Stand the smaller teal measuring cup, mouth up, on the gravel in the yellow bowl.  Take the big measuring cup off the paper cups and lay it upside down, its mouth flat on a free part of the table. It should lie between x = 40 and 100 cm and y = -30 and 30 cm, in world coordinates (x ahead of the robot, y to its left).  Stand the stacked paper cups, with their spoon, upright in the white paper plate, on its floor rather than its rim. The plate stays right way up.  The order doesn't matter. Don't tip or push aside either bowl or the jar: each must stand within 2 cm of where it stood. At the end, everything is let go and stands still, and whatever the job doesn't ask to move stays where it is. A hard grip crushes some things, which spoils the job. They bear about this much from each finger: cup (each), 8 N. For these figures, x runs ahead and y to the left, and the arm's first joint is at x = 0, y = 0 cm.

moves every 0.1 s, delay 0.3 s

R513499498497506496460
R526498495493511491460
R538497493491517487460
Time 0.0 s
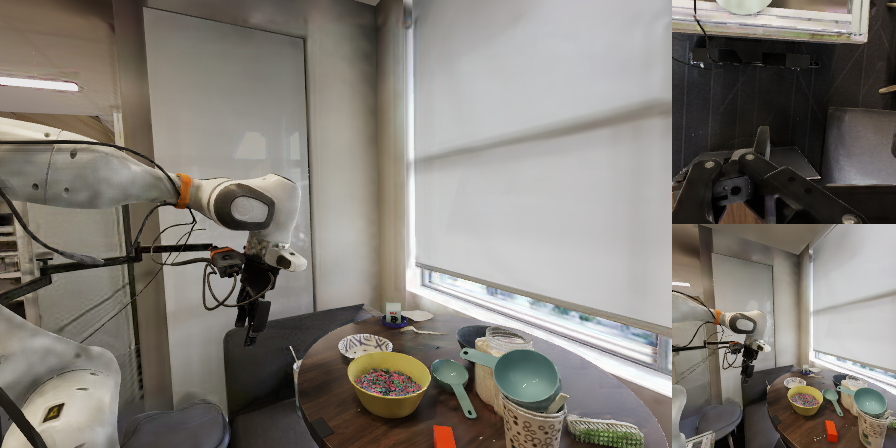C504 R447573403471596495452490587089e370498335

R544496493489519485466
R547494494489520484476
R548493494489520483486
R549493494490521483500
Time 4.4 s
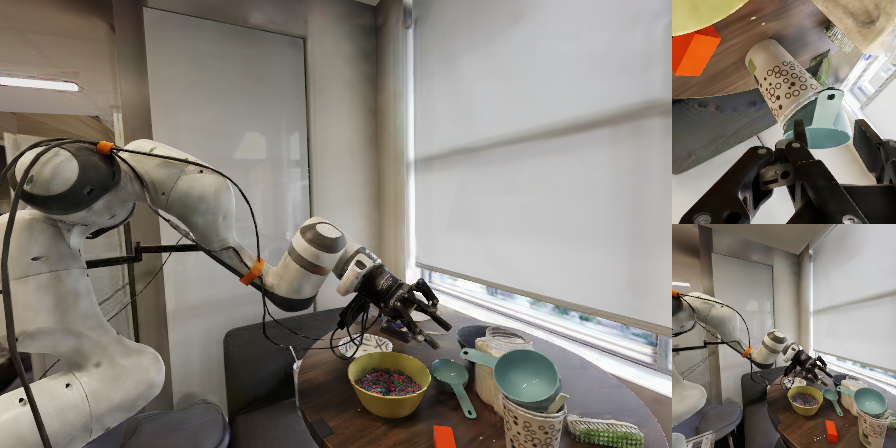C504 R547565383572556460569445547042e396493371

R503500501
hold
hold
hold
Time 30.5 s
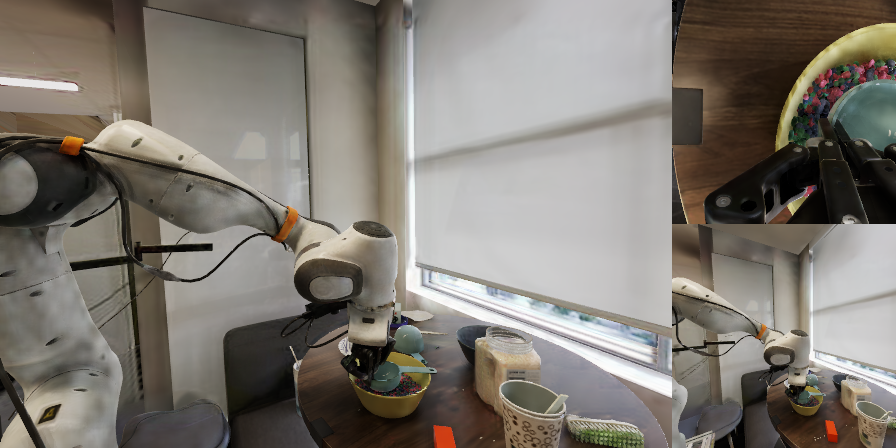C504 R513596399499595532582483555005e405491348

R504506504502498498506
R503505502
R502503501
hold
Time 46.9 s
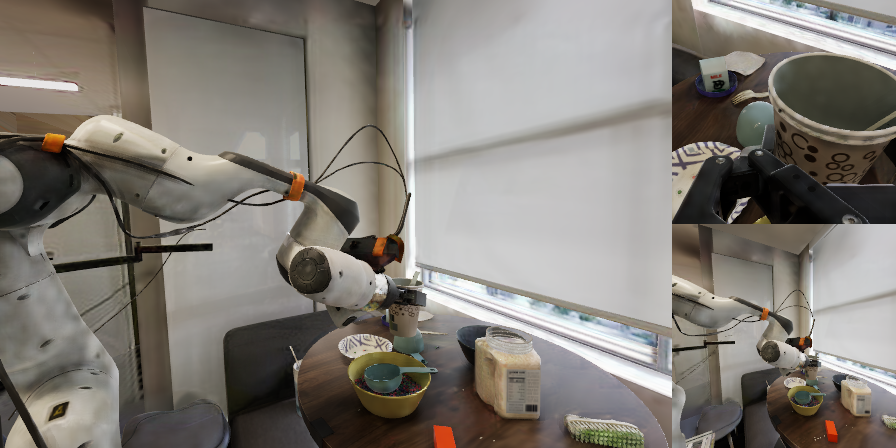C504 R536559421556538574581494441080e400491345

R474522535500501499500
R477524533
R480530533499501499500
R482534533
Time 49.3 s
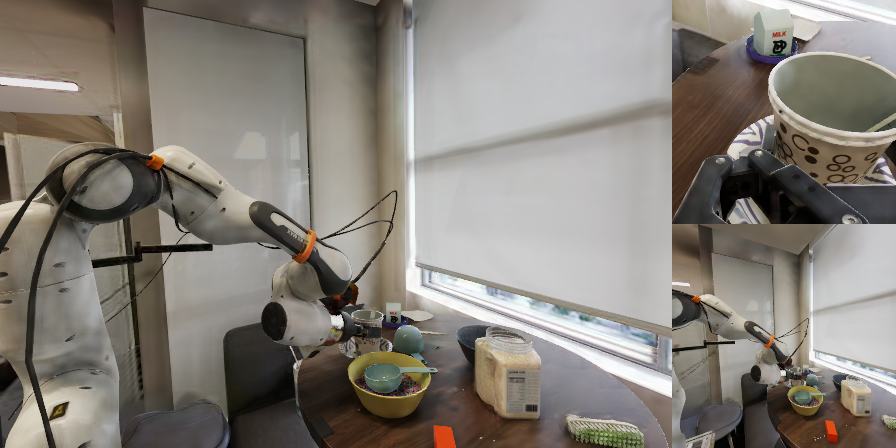C504 R519590450558538572580491440081e411492360

R500508499
R500508499
R500506499
R500502500
hold
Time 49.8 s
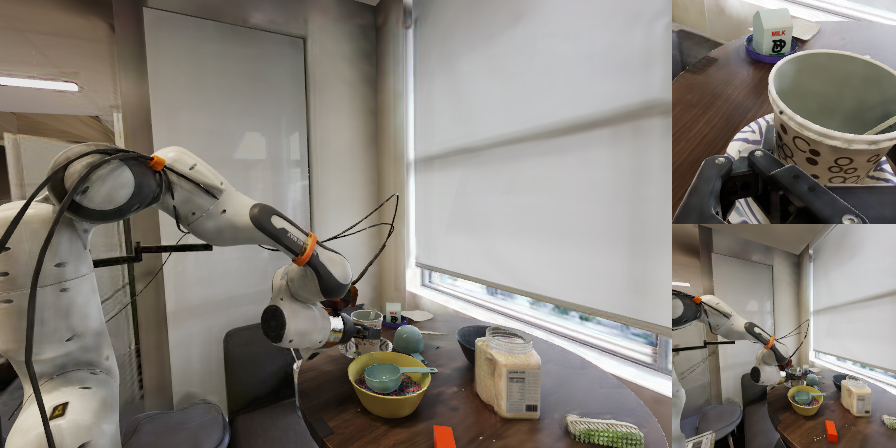C504 R519591450559537572579491440081e411492360

R500496501
R500496500
R500496500
R500496500
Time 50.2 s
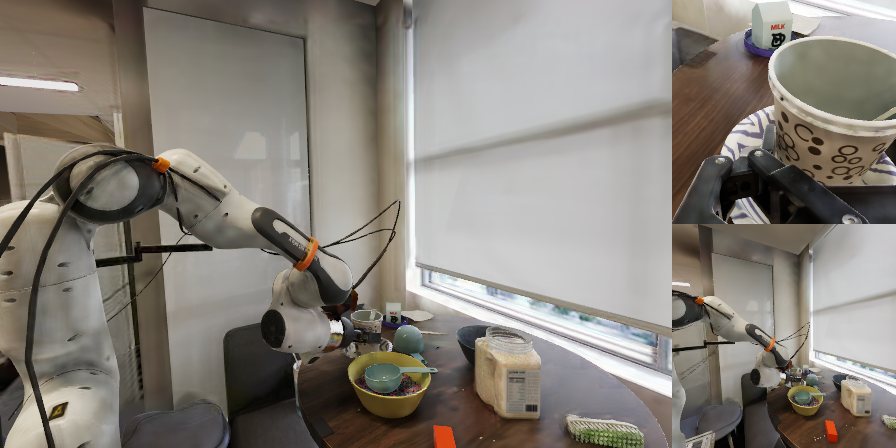C504 R519593450559537572579491440081e412492361

R500496500
R500496500
R500497500
R500497500
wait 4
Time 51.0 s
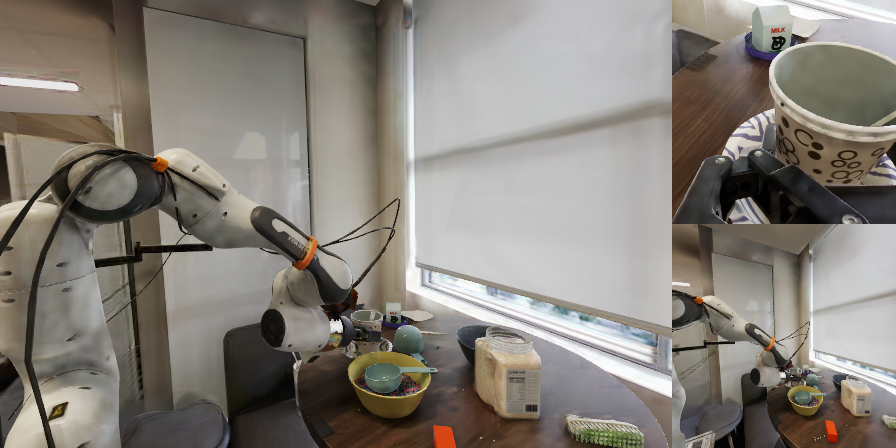C504 R519592450559537572579491440081e412492360

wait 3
R500502499500500501509
R500502499500500501509
R500502499500500501507
hold
hold
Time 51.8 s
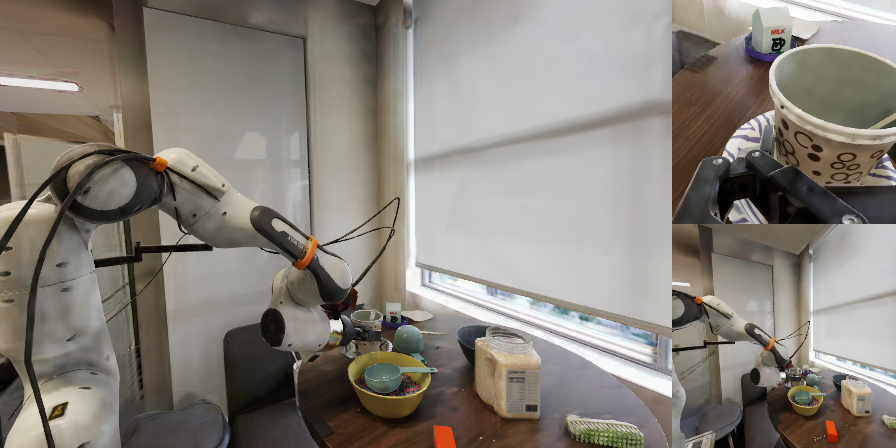C504 R519592450559537572579491440086e412492360

hold
hold
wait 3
R495497494
R489494487
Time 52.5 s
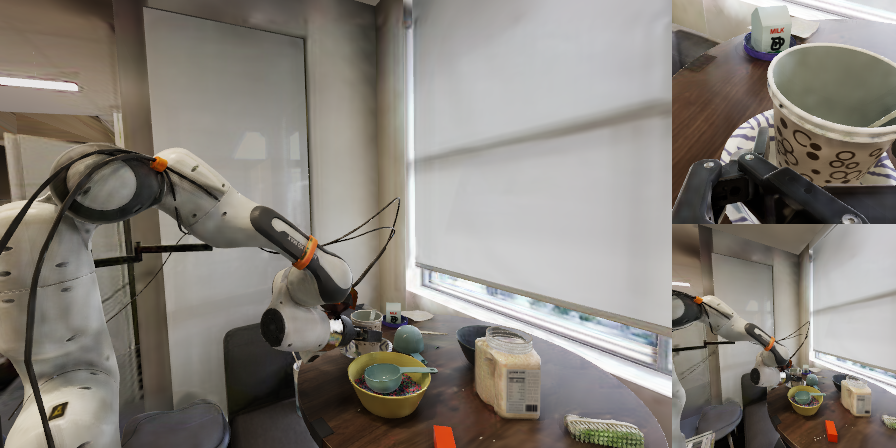C504 R519592450559537572579492439089e412492360

R483487479
R478479472
R473467467
R470458464
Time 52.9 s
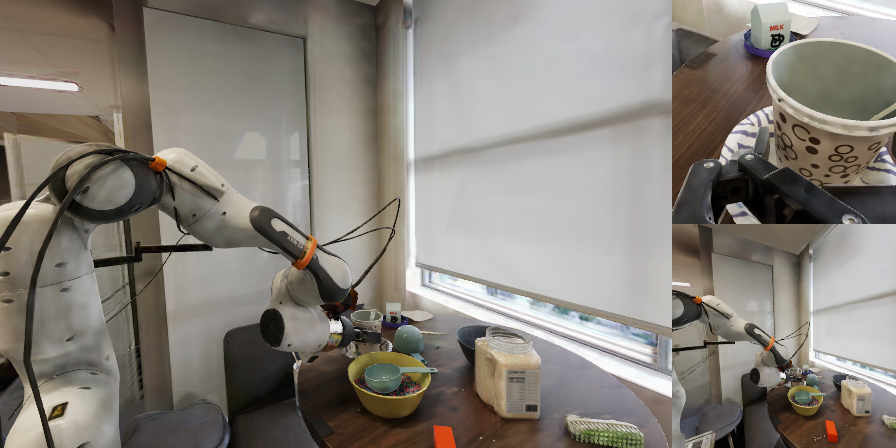C504 R518592449559538572579492439089e410492359

R471447467
R471440471
R473434478502498498500
R475432483502498499500
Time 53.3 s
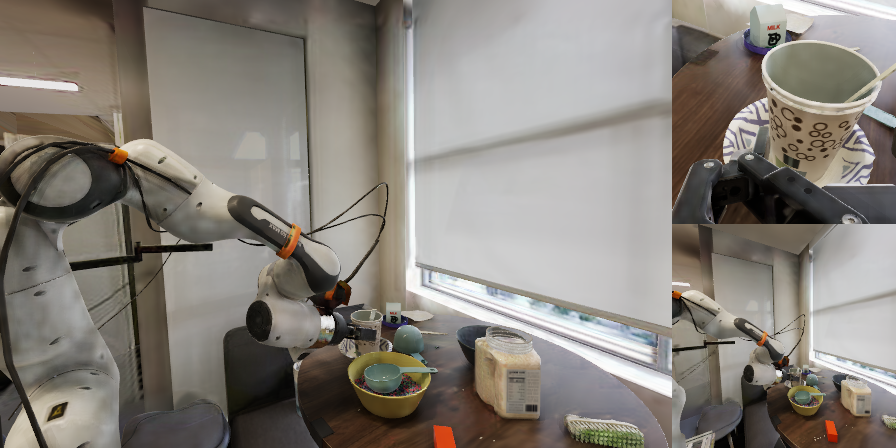C504 R513586440559539571579492439089e401491352

R480451490502498499500
R484472495
R488492499
R492503500
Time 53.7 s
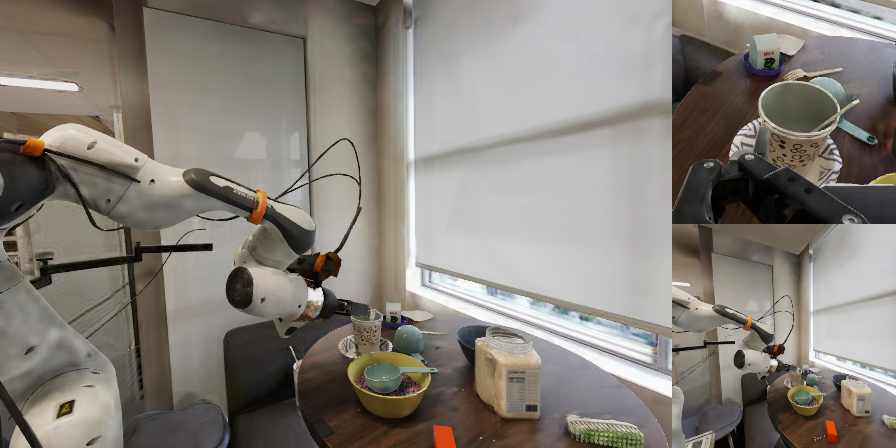C504 R509567433559538571579491439089e388493341

R494505501
R495503503
R496501503
R497499502
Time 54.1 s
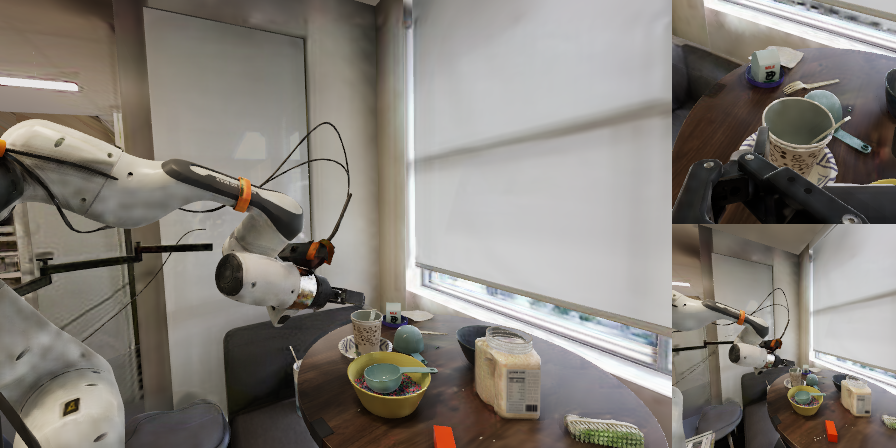C504 R506562432560537571579491439089e384494335

R498499501
hold
hold
hold
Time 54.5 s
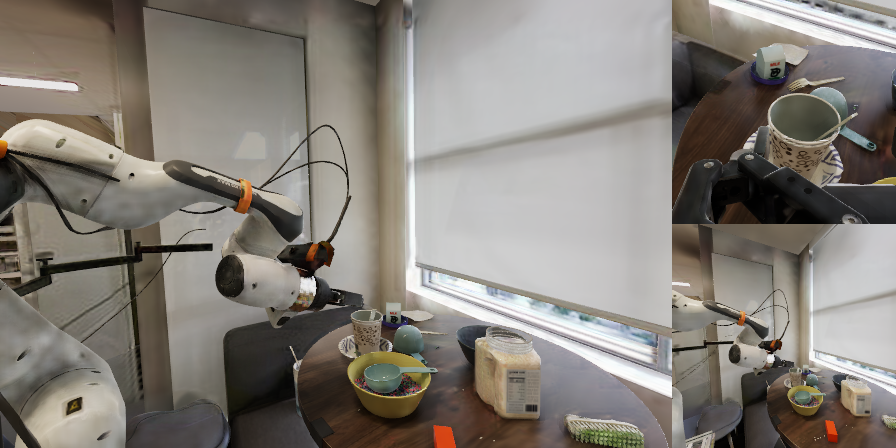C504 R505563432558538572579491440089e385494335

hold
hold
hold
hold
hold
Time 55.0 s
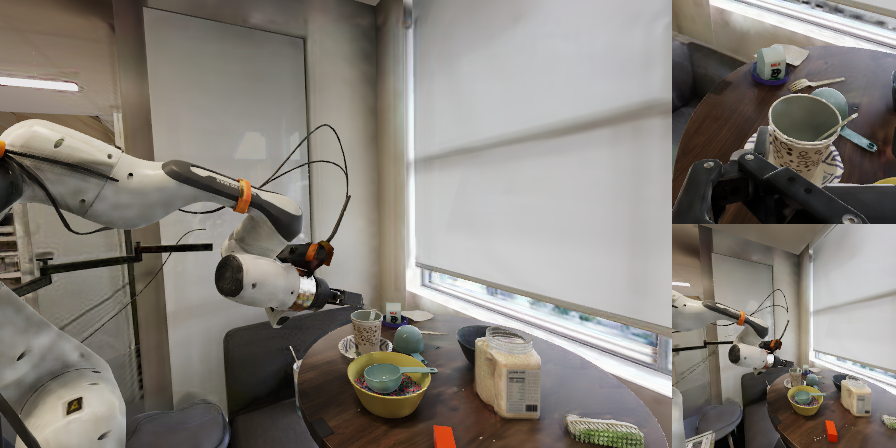C504 R505563432558537572580491440089e384494334

hold
hold
hold
hold
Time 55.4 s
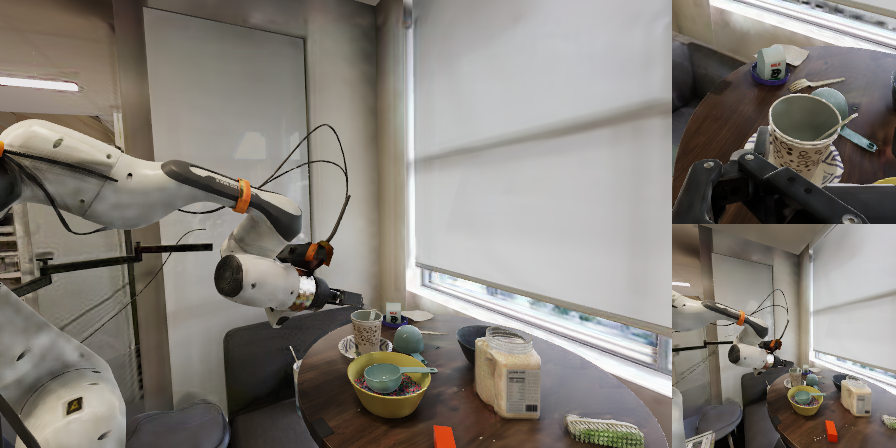C504 R505563432558537572580491440089e384494334

hold
hold
hold
hold
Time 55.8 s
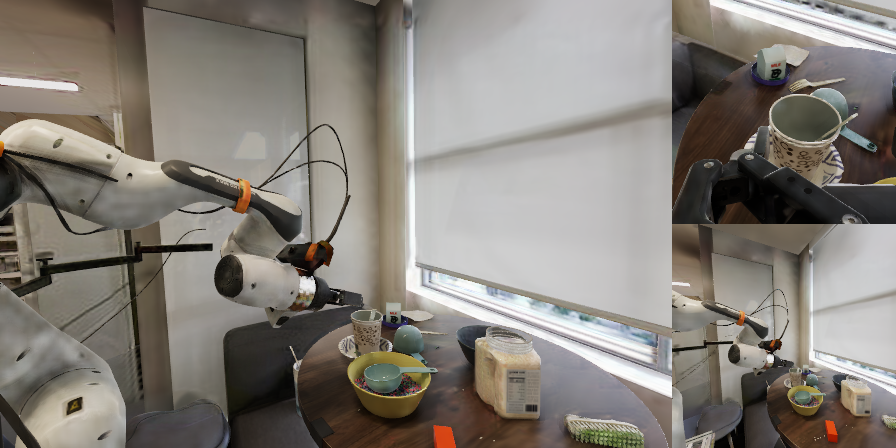C504 R505563432558537572580491440089e384494334

hold
hold
hold
hold
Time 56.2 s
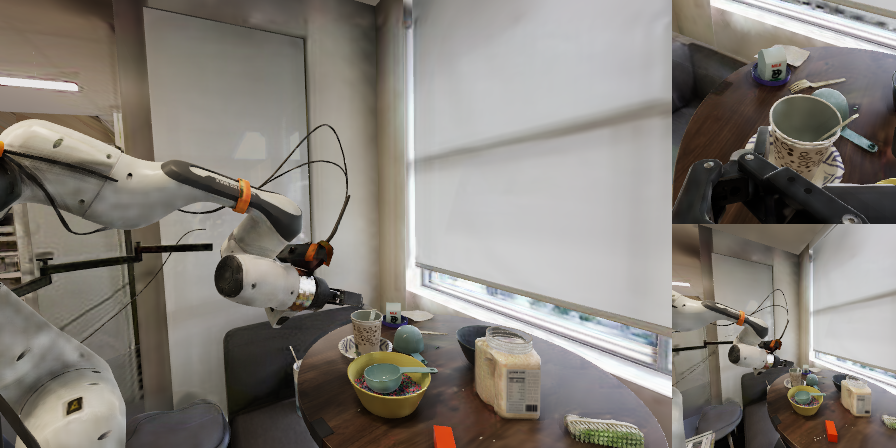C504 R505563432558537572580491440089e384494334

done
